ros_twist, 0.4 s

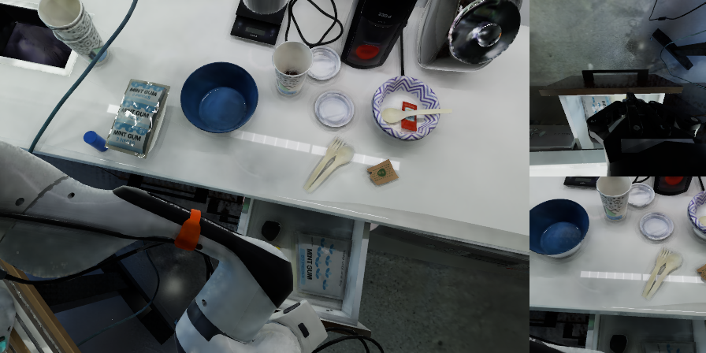R 500 -426 -5, 6 4 -100, -58 81 0, 0. Camera 575 -324 732, 16 18 -97, 74 -67 0

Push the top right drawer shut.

twist: {linear: {x: -0.035, y: -0.040, z: -0.162}, angular: {x: 0.14, y: -0.18, z: -0.01}}
gripper: {position: 0.000}
